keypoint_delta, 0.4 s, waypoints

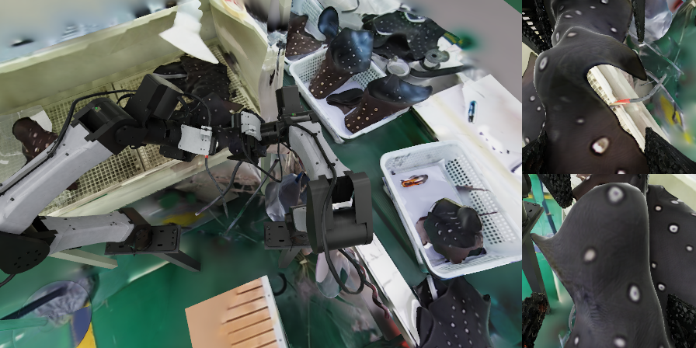R -80 634 391, -92 39 5, -4 -22 98, 93. L -161 588 369, 37 84 40, -19 49 -85, 66. Camera 880, 0 91 42, 100 0 0

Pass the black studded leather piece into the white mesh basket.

R495505503499510509506498515 L501500500508480535492518466
